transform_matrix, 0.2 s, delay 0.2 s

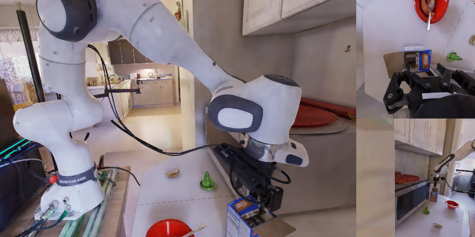R 536 -228 157, -2 18 -98, -25 95 18, 88. Camera 289 -613 524, 13 95 -28, 99 -15 -3
matrix: -0.969 -0.248 -0.016 0.536 -0.246 0.952 0.181 -0.228 -0.030 0.179 -0.983 0.157; gripper: 0.088

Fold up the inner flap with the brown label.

matrix: -0.966 -0.256 -0.018 0.535 -0.254 0.944 0.212 -0.221 -0.037 0.209 -0.977 0.159
